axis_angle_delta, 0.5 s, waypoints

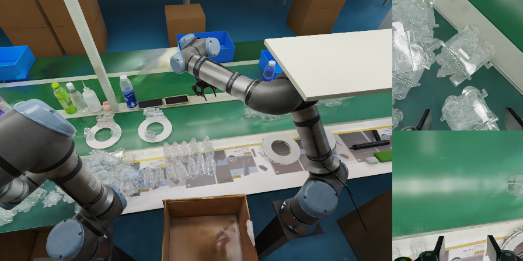R 610 -161 205, -24 -34 -91, 9 -94 33, 52. L 367 628 31, 15 15 -98, 72 -69 0, 85. Camera -221 47 960, 63 -10 -77, -16 -99 0

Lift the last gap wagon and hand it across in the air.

right position: 0.0 0.0 0.0
left position: 0.2 0.1 -1.1; rotation: -0.62 0.78 -0.10 0.1; gripper: 8.5
